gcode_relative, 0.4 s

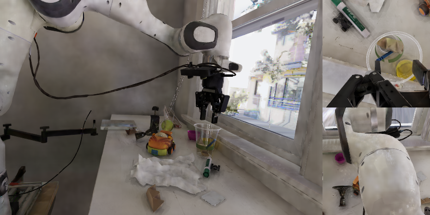R 666 -6 135, 0 0 -100, -25 97 0, 53. Camera 304 -579 255, 30 94 -14, 95 -29 8

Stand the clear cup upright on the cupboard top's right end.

G91 G1 X-1.9 Y0.0 Z-14.7 A0.0 B0.0 C0.0 S54.3
